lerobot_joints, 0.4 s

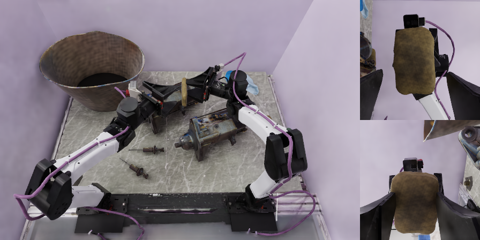R joints 16 94 65 26 -50 90, 375 -35 314, 39 92 -3, -5 -2 -100, 52. L joints -34 74 48 25 6 -90, 329 19 318, 77 -64 -1, 1 -1 100, 88. Camera -165 20 960, 52 -3 -86, -1 -100 3
{"right_j1.pos": 16.3, "right_j2.pos": 94.0, "right_j3.pos": 65.0, "right_j4.pos": 26.5, "right_j5.pos": -50.5, "right_j6.pos": 90.5, "right_grip.pos": 59, "left_j1.pos": -33.9, "left_j2.pos": 74.0, "left_j3.pos": 47.6, "left_j4.pos": 25.1, "left_j5.pos": 5.8, "left_j6.pos": -89.8, "left_grip.pos": 100}

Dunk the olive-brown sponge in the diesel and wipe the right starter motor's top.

{"right_j1.pos": 20.3, "right_j2.pos": 94.0, "right_j3.pos": 64.8, "right_j4.pos": 28.2, "right_j5.pos": -46.5, "right_j6.pos": 90.5, "right_grip.pos": 39, "left_j1.pos": -33.9, "left_j2.pos": 74.0, "left_j3.pos": 47.6, "left_j4.pos": 25.1, "left_j5.pos": 5.8, "left_j6.pos": -89.8, "left_grip.pos": 100}
